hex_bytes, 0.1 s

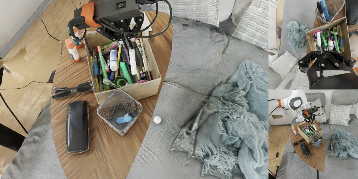R -15 484 388, 31 94 -17, -95 31 -1, 10. Camera 648, 0 89 45, 100 0 0

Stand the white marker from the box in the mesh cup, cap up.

8667DA7C380B7898C1FFF
